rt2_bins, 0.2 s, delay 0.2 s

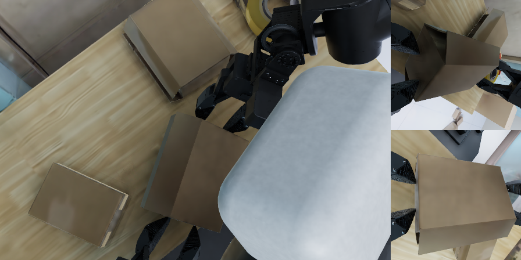R 249 -43 119, -2 55 -83, 81 50 31, 42. L 147 121 117, 30 -75 -59, -83 -51 22, 44. Camera 143 89 1048, 13 -11 -99, -64 -77 0

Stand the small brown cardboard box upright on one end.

0 128 130 128 138 119 129 140 129 130 128 134 117 128 139
